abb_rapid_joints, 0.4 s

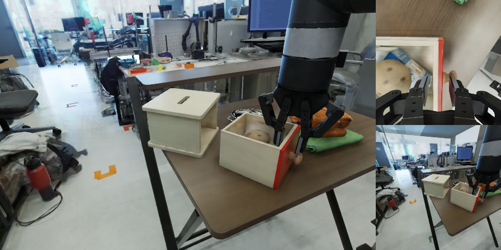R joints -176 -67 114 -137 -90 64, 519 172 77, 0 0 -100, -86 -51 0, 27. Camera 276 464 286, 84 -31 -45, -36 -93 -3
MoveAbsJ [-175.8,-67.4,114.3,-136.9,-90.0,63.7], vmax, fine, tool0;
g_MoveTo 27.2;

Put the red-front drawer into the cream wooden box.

MoveAbsJ [-175.8,-67.4,114.1,-136.7,-90.0,64.1], vmax, fine, tool0;
g_MoveTo 0.0;
